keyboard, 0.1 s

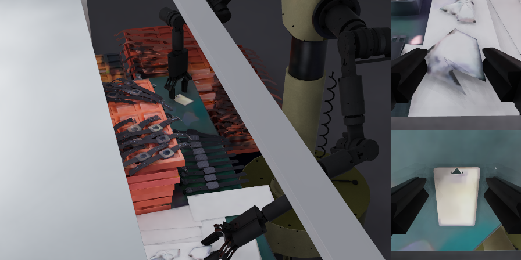R -73 1341 2168, -1 100 0, 69 0 73, 62. L 33 1328 1241, -78 62 -8, -10 0 99, 59. Base. Camera 1364, 0 58 82, 100 0 0

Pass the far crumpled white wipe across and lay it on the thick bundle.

R> z2 L> f1 x3
